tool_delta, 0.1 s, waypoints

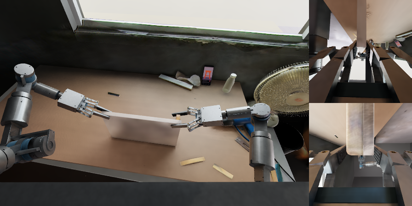R 90 602 393, -91 40 13, -15 -1 -99, 58. L -236 594 423, 88 46 -13, 15 1 99, 21. Base. Camera 1020, -1 77 64, 100 1 0

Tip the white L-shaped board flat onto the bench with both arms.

R498475499500501499459 L499525500500501501479 B500500500
